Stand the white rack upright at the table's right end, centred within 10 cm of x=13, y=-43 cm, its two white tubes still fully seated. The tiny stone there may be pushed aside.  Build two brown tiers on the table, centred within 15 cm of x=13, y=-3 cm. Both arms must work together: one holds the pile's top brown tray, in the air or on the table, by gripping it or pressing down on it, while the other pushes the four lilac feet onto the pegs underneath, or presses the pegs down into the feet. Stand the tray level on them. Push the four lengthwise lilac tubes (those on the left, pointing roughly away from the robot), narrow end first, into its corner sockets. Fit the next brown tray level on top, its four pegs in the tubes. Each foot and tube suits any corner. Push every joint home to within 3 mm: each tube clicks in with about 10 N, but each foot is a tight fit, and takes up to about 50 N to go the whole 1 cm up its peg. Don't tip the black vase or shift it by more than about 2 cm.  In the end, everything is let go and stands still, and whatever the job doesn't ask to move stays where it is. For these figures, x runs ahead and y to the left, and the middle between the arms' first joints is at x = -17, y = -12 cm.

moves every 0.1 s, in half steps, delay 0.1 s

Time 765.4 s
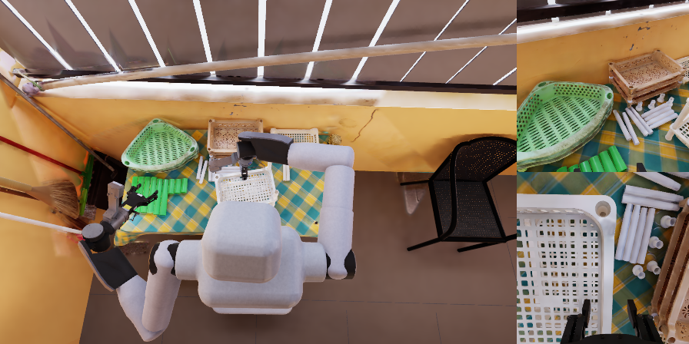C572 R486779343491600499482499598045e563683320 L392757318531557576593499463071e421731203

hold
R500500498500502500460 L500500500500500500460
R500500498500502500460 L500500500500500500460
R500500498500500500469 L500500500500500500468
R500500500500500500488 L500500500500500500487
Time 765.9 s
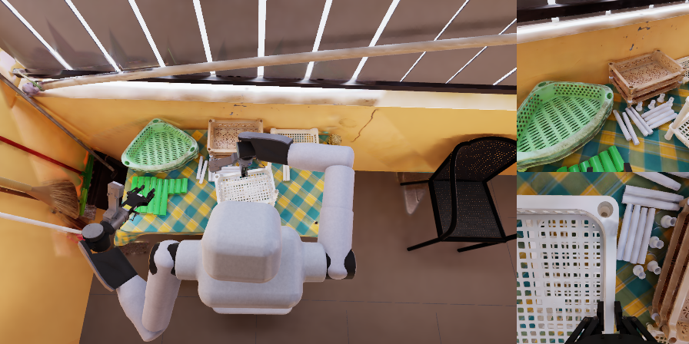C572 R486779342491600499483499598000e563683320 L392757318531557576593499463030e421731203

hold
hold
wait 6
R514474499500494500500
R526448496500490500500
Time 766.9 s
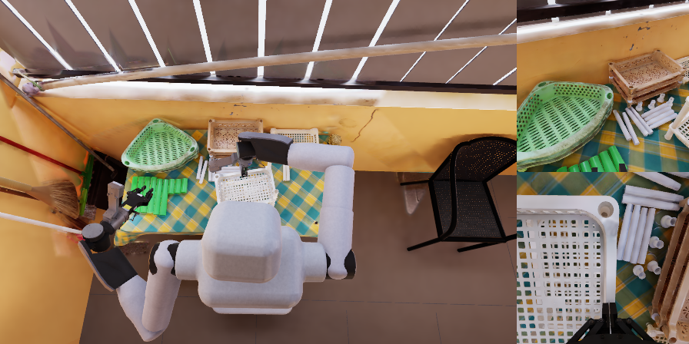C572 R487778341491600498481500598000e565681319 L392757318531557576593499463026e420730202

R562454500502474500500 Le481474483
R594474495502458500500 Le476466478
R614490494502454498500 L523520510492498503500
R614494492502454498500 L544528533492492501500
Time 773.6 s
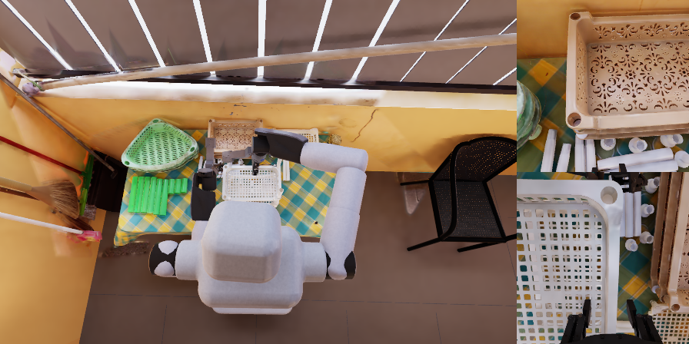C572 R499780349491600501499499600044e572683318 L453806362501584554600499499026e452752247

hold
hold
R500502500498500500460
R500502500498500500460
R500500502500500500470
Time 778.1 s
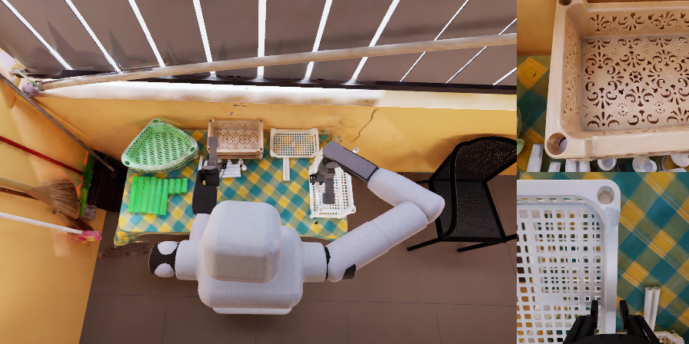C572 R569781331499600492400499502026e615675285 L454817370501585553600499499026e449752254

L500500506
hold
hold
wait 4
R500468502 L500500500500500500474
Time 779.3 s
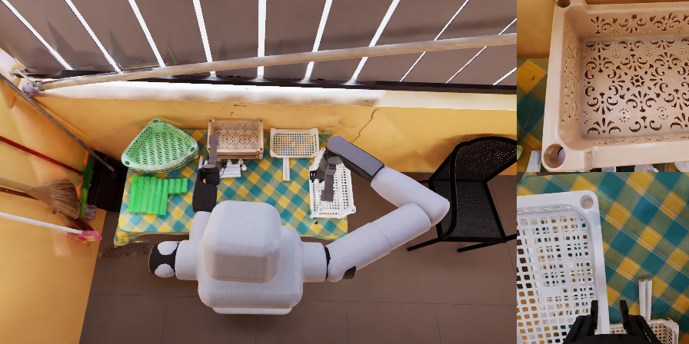C572 R564771332493599491402495521026e615673284 L455817370502585553600498500015e447752255

R422530528497570516500 L495496482
R419546522495574516500 L501484480
R419546520495574518500 L501474484
R417546518495572518500 L501454482e481500483
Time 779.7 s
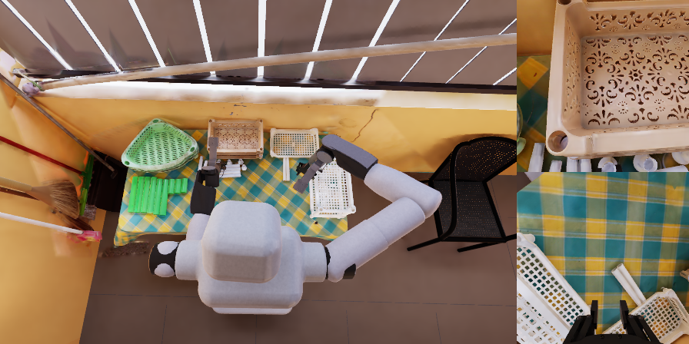C572 R547778339476597499431484570026e612676289 L454814368501585553600500499015e444753252

R417548516495572518500 L502442474e478500477
R413548514495572518500e487562517 L509454435
R413548512495572518500e485574515 L519474400
R410550508495572520500 L525508378
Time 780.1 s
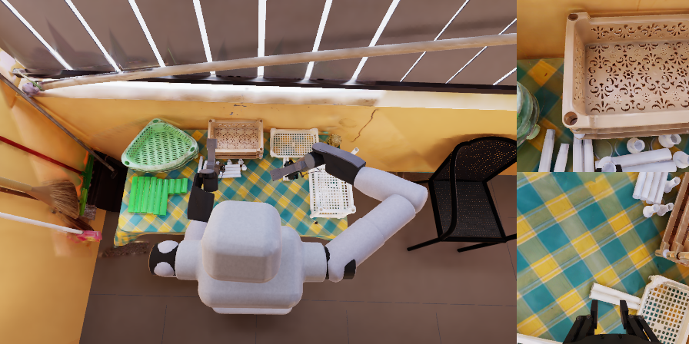C572 R531786346467593515483479596026e609687293 L455805356500584554600500499015e442752242

R410550508493572521500 L525524380
R410550508493572521500 L518544414e467480432
R411550510495572518500 L511556451e460488471
R408552509493572521500 L500548476
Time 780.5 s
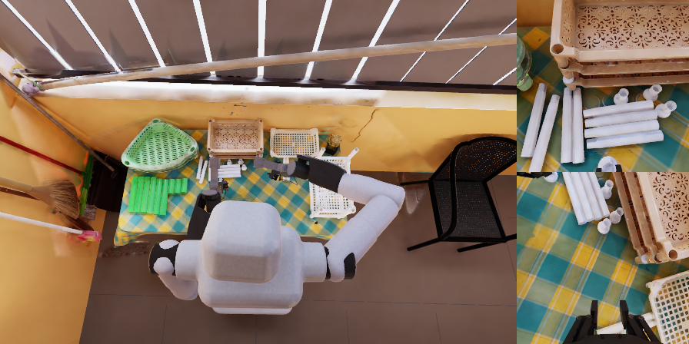C572 R516794351466589531534481592026e603702295 L458811341501584555600499500015e440749227

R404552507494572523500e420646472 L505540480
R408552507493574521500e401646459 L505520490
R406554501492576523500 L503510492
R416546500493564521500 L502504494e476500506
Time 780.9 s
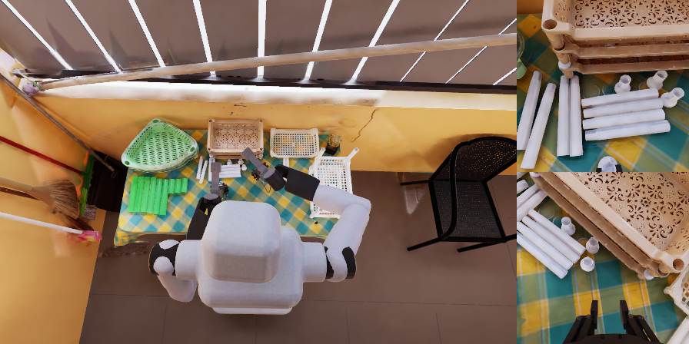C572 R500802356476585546580490560026e587728291 L458816339501584554600500499015e438749226

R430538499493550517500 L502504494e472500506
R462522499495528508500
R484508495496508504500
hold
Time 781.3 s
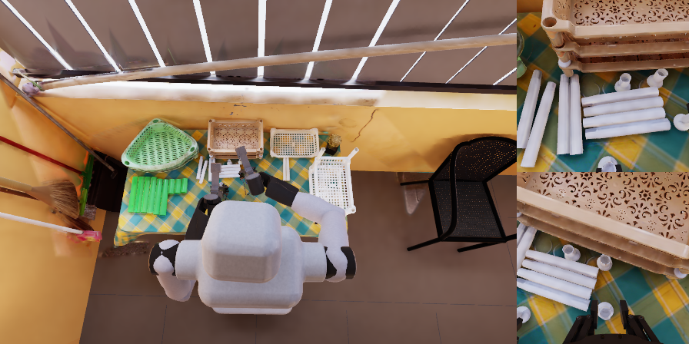C572 R489808356482585550594499534026e571739287 L458817338501584554600500499015e435748227

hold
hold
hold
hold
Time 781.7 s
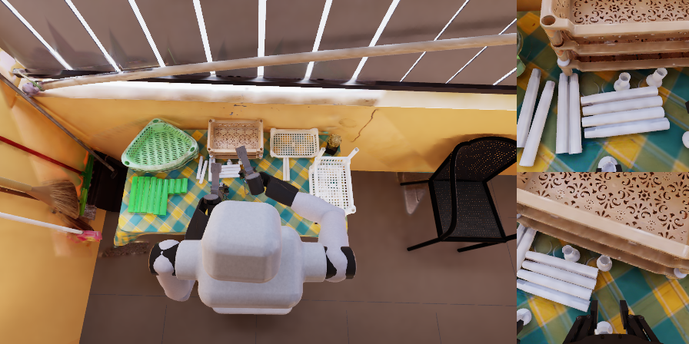C572 R489808356482585550594500534026e571740286 L458817338501584553600499499015e435748227

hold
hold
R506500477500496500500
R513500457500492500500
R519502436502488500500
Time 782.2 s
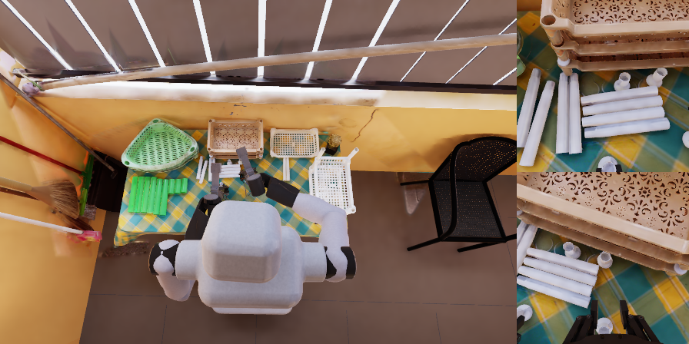C572 R490808353481585549594500535026e573740285 L458817338501585553600499499015e434748227

R523502426502488500500
R519504434498490498500
R517504451498492498500
R508500475
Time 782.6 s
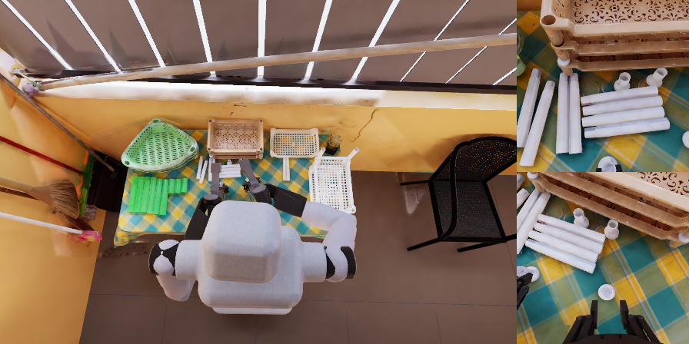C572 R494808341478585548591500542026e581740280 L458817338501585553600499499015e434748227

R503502490e505504486
Re499506490
R498498496
R496498498
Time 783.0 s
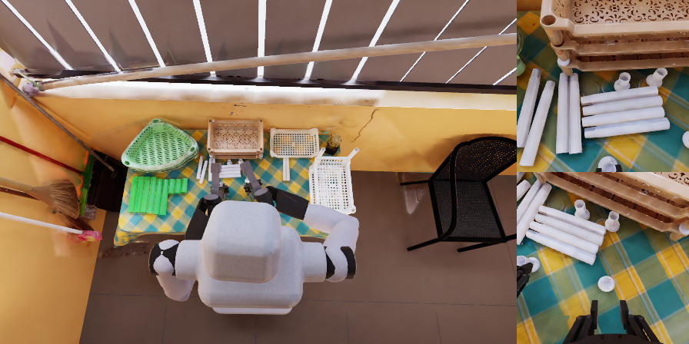C572 R495809339478585548590499543026e583740278 L458817338501585553600499499015e434748227

R496498498
hold
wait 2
R495514510 L500500500500500500514
R491528521 L500500500500500500512
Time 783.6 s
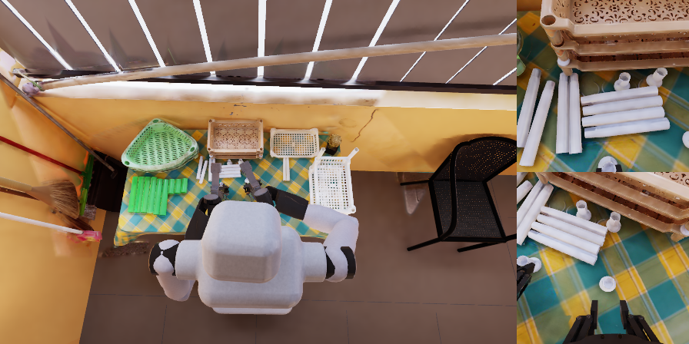C572 R494810339477585547590500544026e582740278 L458817338501585553600499499017e434748227

R492536529 L500500500500500500509
R490534531
R492526525
R493518521 Le484500507
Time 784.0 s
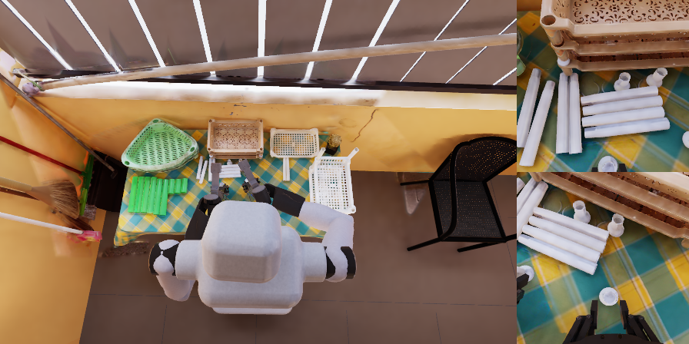C572 R492816344478585547590500543026e579741280 L458817338501585553600499499026e434748227

R495508512 Le484500507
R498500506
R500498504
R500500504
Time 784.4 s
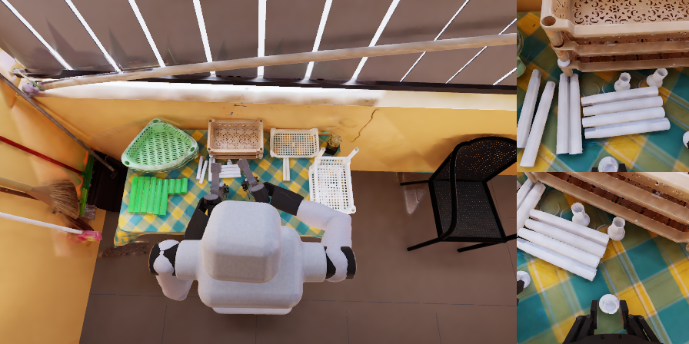C572 R491818345478585547590500543026e577741281 L458817338501584554600500499026e433748228

R500500504
hold
hold
hold
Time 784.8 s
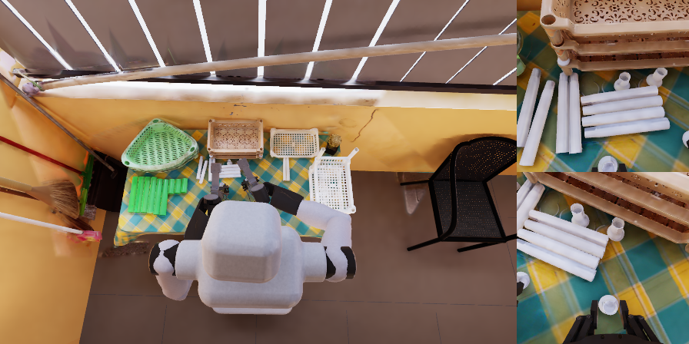C572 R491817346478585547590499543026e577741281 L458817338501585553600499499026e433748228

hold
R500500500502500500474
R500500500502500500474
R502500498500500500485
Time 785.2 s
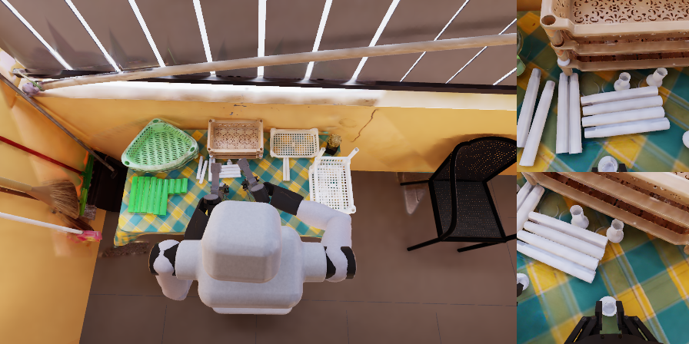C572 R491817346478585548590499543015e577741281 L458817338501585553600499499026e432748228

R502500498500500500485
R500500498500500500485
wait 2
R502470496
R501438492
R532436470500488502490
R564448447500476502490
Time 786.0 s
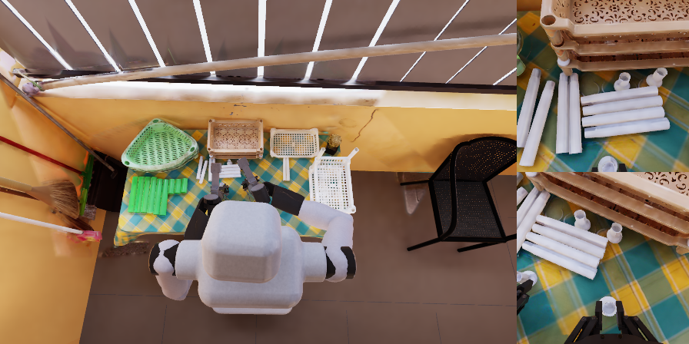C572 R492810343477585547589500545015e581739280 L458817338501585553600499499026e432748228

R599480433500470498490
R607498426502466498490
R617508425500466496490e612414442 L502472494e490496497
R615506426500468496490e598408439 L501446488e491494489
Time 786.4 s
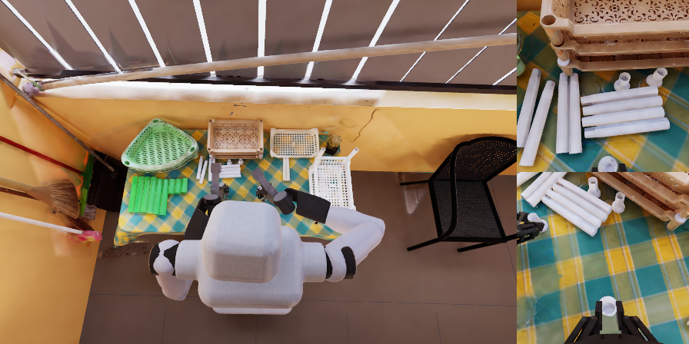C572 R509806330465584541576500565015e603726273 L458816338501585553600499500026e433749228

R613514424500470498490 L515448537502504500500
R611522422498470496490 L528466582502506500500
R584540444498482496490 L532480608502506500500
R554554468500494498490 L532492606
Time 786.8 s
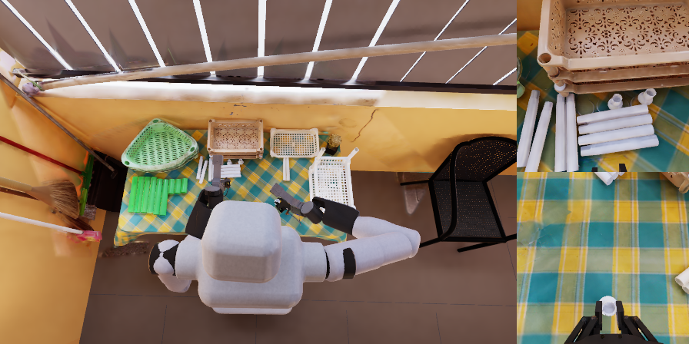C572 R531809314457584533559499580015e618710262 L462809349502585553600500496026e434751238

R529550480 L526496584502504500500
R519540485 L523496563e495500567
R504520494 L510500529e489498537
R502508496 L499498512
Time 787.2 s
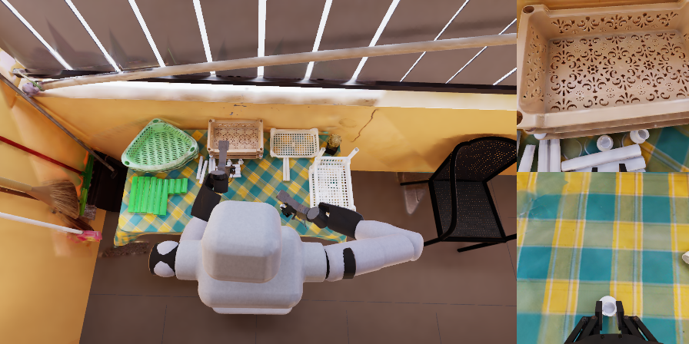C572 R535817312458585532559499581015e619709261 L466808361503584553600499494026e436752251

hold
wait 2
R500500500500500500514 L501514510
R500500500500500500512 L502528522
R500500500500500500509 L500534528
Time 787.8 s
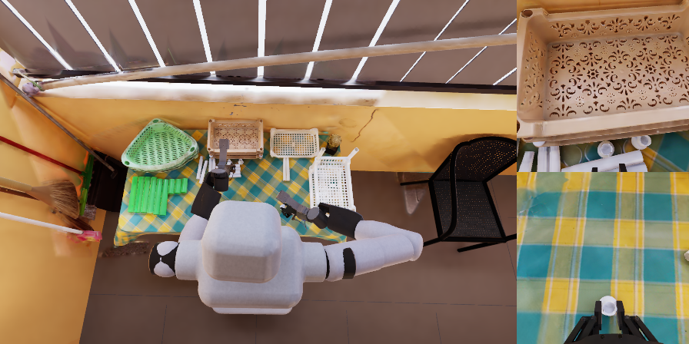C572 R535817311458585532559499581025e618709261 L466811364503584554600500494026e435752255

L500532530e487494539
L500526524e486494533
L495518520
L501508510
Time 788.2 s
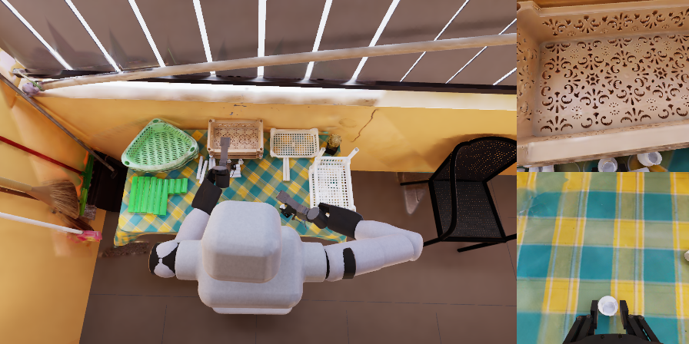C572 R535817311458585532559499581026e618709261 L466816369503584554600500494026e434751260

L500502504
hold
hold
L502500500500502498473
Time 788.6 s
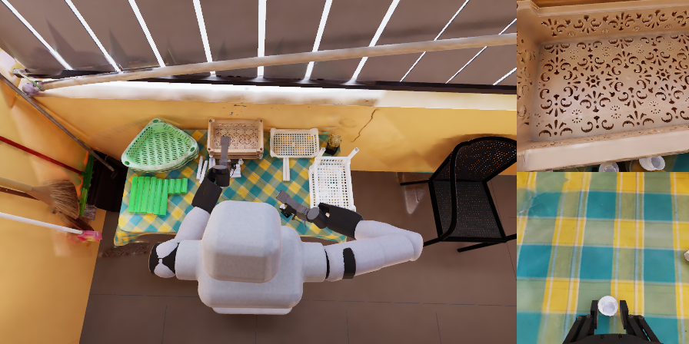C572 R535817311458585532559499581026e618709261 L466817370503584554600500494026e434751261

L502500500500502498473
L498500500500500500485
L500500500500500500485
L500500500500500500485
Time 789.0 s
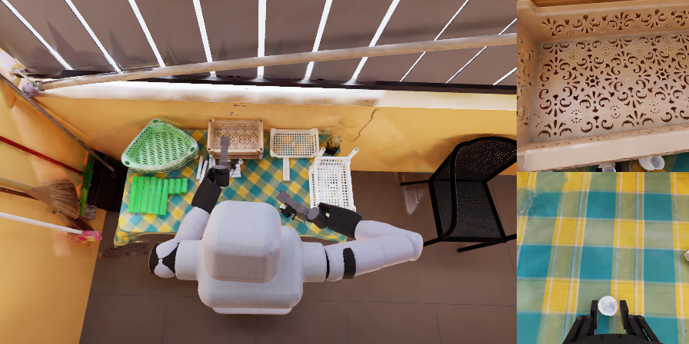C572 R535817311458585532559499581026e618709261 L466817370504584554600500494015e434751261

L502500500
L502500500
L501472492
L501444484
R504474496 L503434456502516498490
R510448493 L505442423500532498490
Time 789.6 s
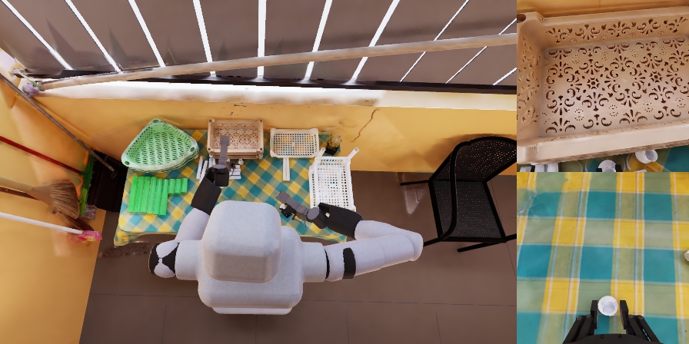C572 R535816311457585532559499581026e618709261 L467810367505585553600500491016e431751258

R478450530500518500500 L497474400500544502490
R443466566500534500500 L500494394502552502490
R406476581502536504500 L494508386500556504490e351426469
R400486585504538502500 L494506386498556504490e364412484
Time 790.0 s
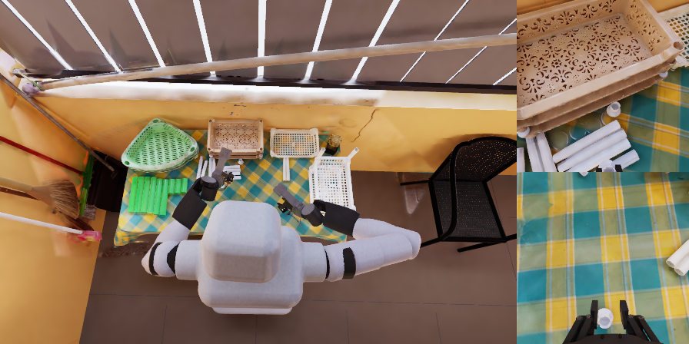C572 R528809320466586539575499567026e614715264 L468805345526584549589499455016e407741248

R400494583502538502500 L494506384498556504490
R399496579500538504500 L496504388500556502490
R402496581500540504500e377600523 L496506386498556504490
R402496581500540504500e363590520 L496508386498554504490
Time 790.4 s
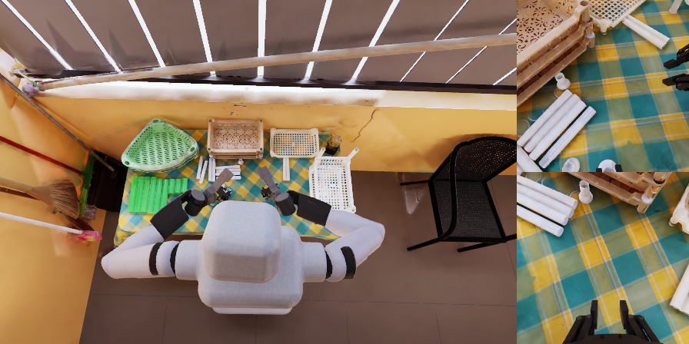C572 R512808336478585548589498545026e597732271 L468805325540584537568500426016e388726247

R399500575498540504500 L500514388498552502490
R401498577500540504500 L498524388498548502490
R405494579500538504500 L498540418498528500490e493484482
R413494574500536502500 L498552446498508500490e508512477
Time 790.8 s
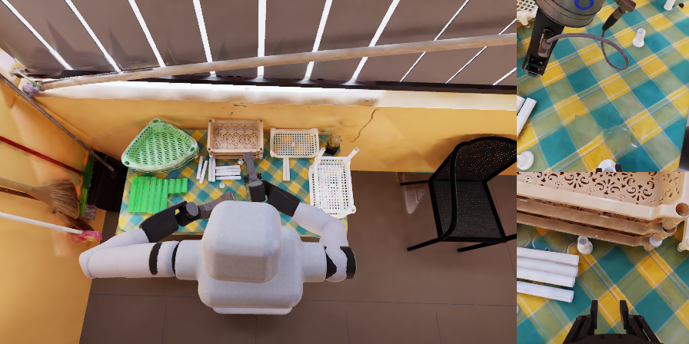C572 R492809354494585552599499514026e566745278 L469810303550584520536501407016e380714247

R432494561500528502500e384496528 L498546468
R447494546500520502500e411488522 L498534476
R476498524500512500500 L499516488
R491494509 L500506494
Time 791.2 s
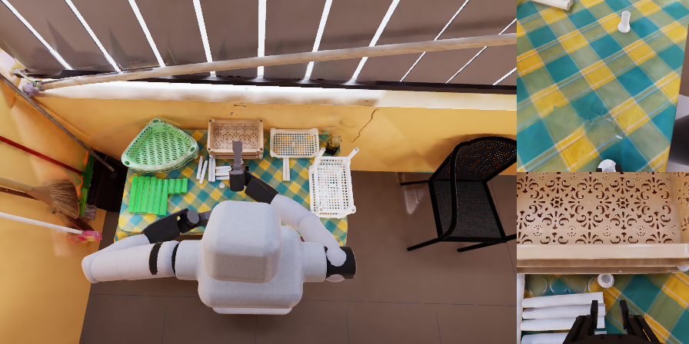C572 R482809362501585553600500498026e548745282 L468816298550584520537500407016e381716244

R502496504
R500498504
R500498504
R500496504
R500496502
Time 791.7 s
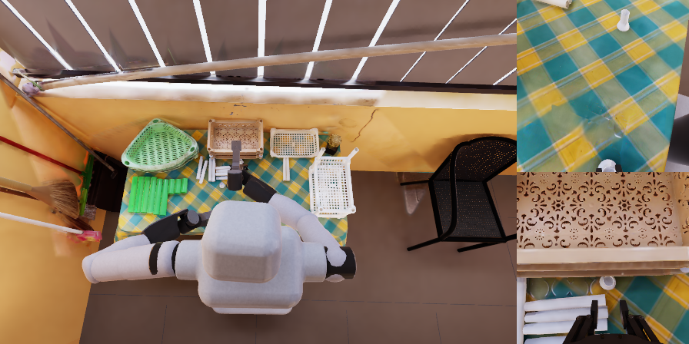C572 R482809363502585553600499498026e547744283 L468816298550584520537500407015e381716244

hold
hold
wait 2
R501514510 L500502500500500500514
R502530522 L500500500500500500512
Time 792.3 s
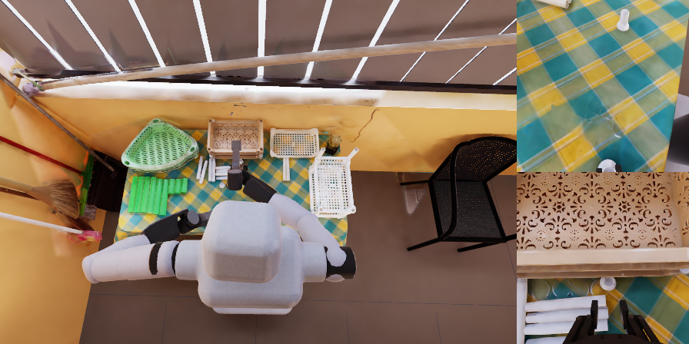C572 R482809363502585553600499498026e546744283 L468817298550584520537500407016e381716244

R504536526 L500500500500500500509
R504534528
R502526524
R501518520
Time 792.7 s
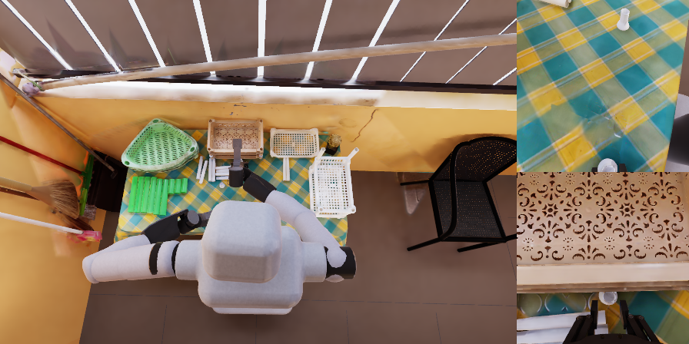C572 R482815368502585553600500498026e544742286 L468817298550585520537500407026e381716244

R499508510e499490516
Re505494512
hold
R504502500
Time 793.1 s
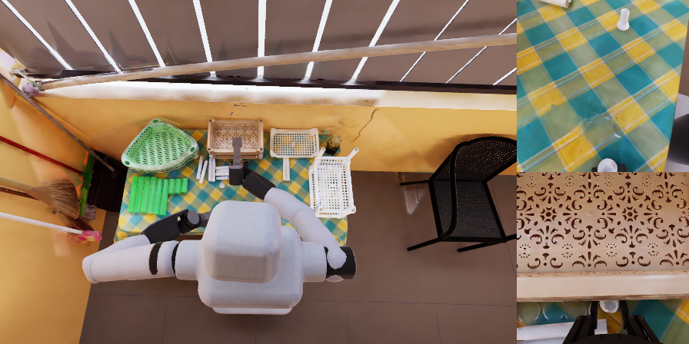C572 R482817370502585553600500498026e543740288 L468817298550585520537500407026e381716244

R502504498
R502504498
hold
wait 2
R500500500500500500474 L500500500500500500509
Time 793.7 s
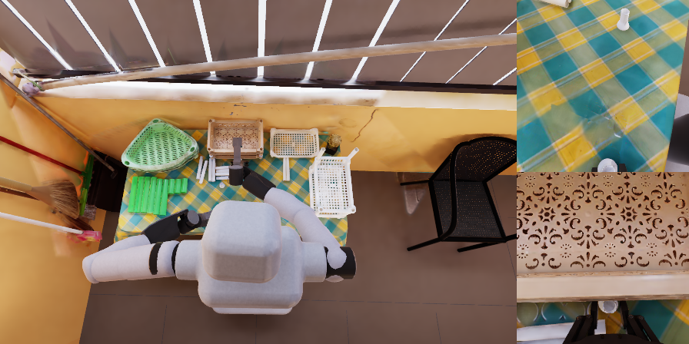C572 R482817370502585553600499498026e543740288 L468817298550585520537500407026e381716244

R500500500500500500474 L500500500500500500509
R500500500500500500485 L500500500500500500506
R500500500500500500485
R500500500500500500485
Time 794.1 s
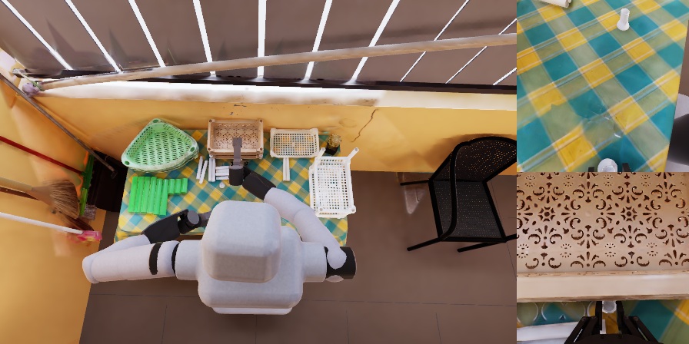C572 R482817370502585553600499498015e543741288 L468817298550585520537500407035e381716244

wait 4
R500498494
R501496486
R499484484
R497474486
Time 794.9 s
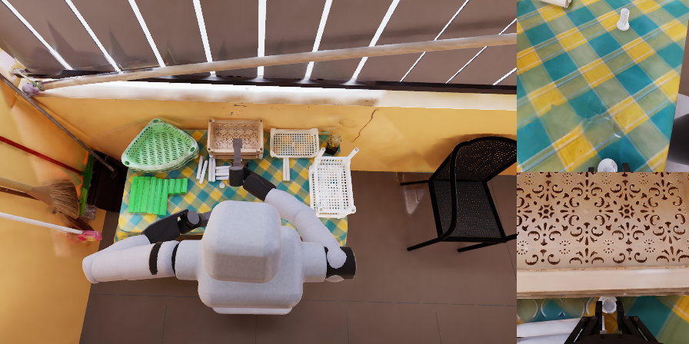C572 R483816369502585553600499497015e544741287 L468817298550585520537500407035e381716244

R497456484 L498470504
R499444480e530502500 L497440510498496500500
R538456475500484502490e582506492 L482434559498478496500
R579468476502468502490 L469444600498460494500
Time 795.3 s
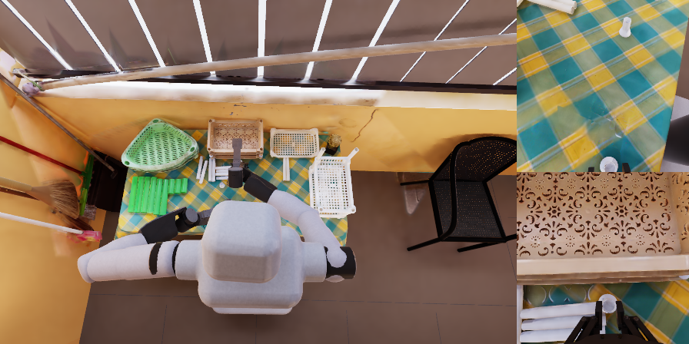C572 R484806364499585553600500503015e555742286 L467808302549584521544497410035e379713245

R614492474500466500490 L459452623498454496500
R616500474502464498490 L463452623498454494500
R620504473502462498490 L461452627498452494500e530552494
R620506473500462498490e634448460 L459452627498452494500e542568497
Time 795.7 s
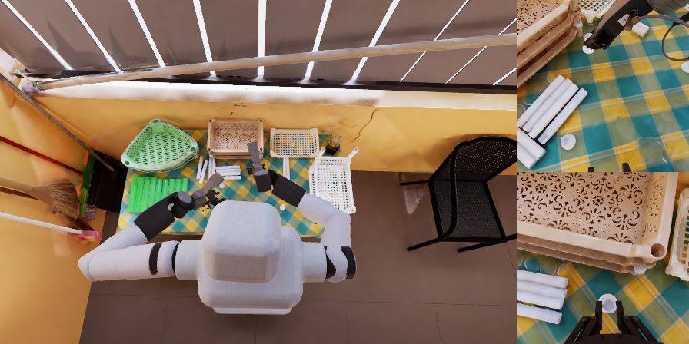C572 R503806359485585551596501526015e579739282 L460800323543584532568493427035e381716246

R619514477502468496490e610446462 L463452627497450492500
R609526476500474496490 L461452627497450492500
R575542481500484496490 L463452629499452492500
R544546493 L463452629497452492500
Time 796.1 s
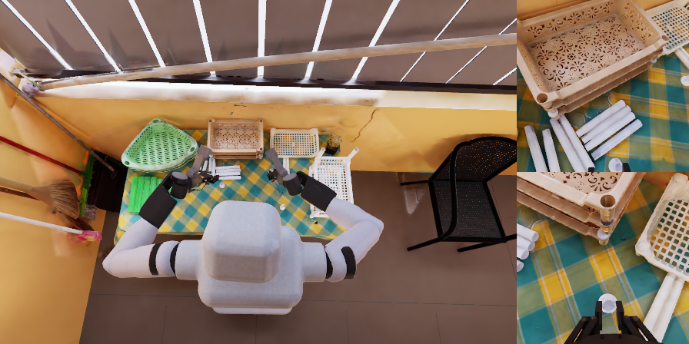C572 R525811354475585547588499548015e600729275 L450791351531584544591487460035e394732251

R518538493 L471466632497456490500
R512530493 L478478638499460490500e577538599
R504516498 L483494630497464492500e560512604
R500506498 L485502625498468494500
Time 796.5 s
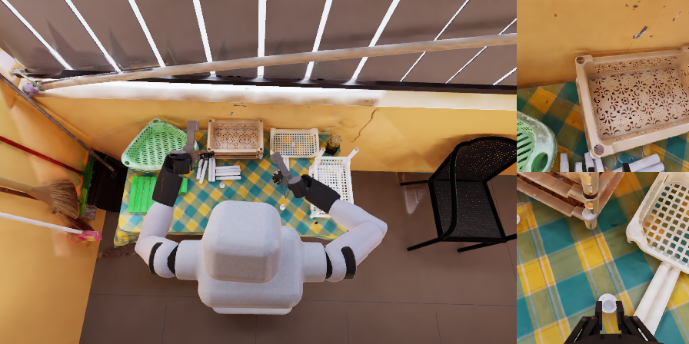C572 R528816353475585547588499548015e601728274 L444787374522584549597483486035e408741264

L493506597498478496500
L497504572498484496500
L499502536500492498500e502486534
L501498512e491490511
